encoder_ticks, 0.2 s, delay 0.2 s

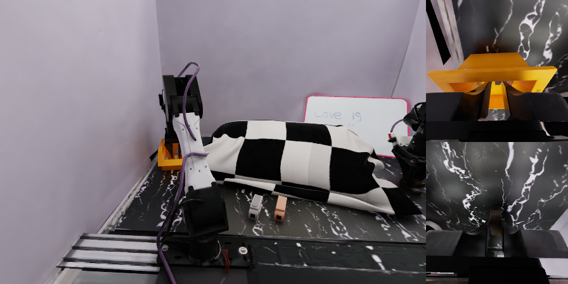R joints -12 99 62 -44 -2 -9, 297 -369 39, 16 -1 -99, -5 -100 0, 24. L joints 21 139 122 -60 3 13, 458 479 30, 22 3 -97, 15 -99 0, 23. Camera -330 279 406, 93 5 -37, 5 -100 1
1917,3176,2758,1543,2023,1950,24,2283,3629,3437,1360,2085,2193,23

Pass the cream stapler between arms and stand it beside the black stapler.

1917,3177,2758,1543,2023,1950,38,2282,3636,3451,1347,2083,2193,18
